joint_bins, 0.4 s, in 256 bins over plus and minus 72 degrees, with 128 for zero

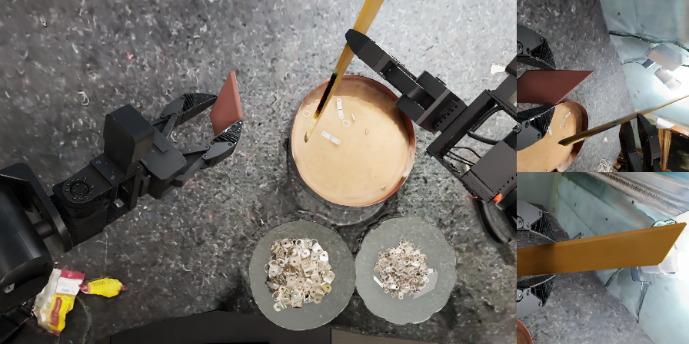R joints -37 -73 65 -115 -126 -3 -8, 516 -187 197, 71 52 -47, -5 -63 -78, 43. L joints -13 45 -40 -123 56 34 8, 423 -2 153, 54 -69 -48, -70 -69 20, 46. Camera 306 6 873, 4 -8 -100, -1 -100 8

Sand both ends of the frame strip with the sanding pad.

120 138 131 127 136 139 105 0 128 133 137 127 146 144 136 0
